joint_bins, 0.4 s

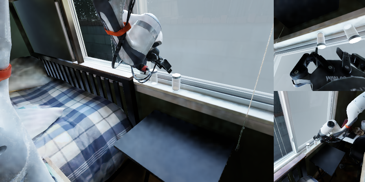R joints -5 18 12 -120 -80 161 100, 676 83 191, 60 -20 -78, 37 93 4, 70. Camera 28 -301 493, 64 59 -48, 63 -77 -11

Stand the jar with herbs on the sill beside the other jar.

129 128 127 128 129 127 129 202
